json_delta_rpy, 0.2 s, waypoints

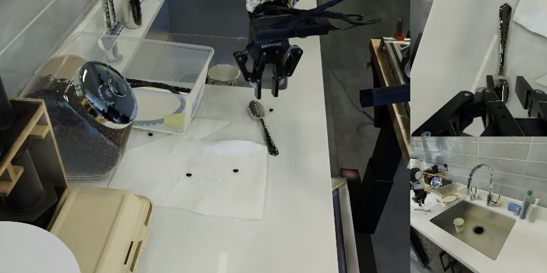R 459 359 249, -5 14 -99, 95 32 0, 32. Camera 492 1124 767, 9 -76 -64, -99 -11 -1

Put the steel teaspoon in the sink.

{"arm": {"position": {"x": 3.2, "y": 5.7, "z": -8.8}, "rotation": {"roll": -0.4, "pitch": -0.2, "yaw": -2.0}}}
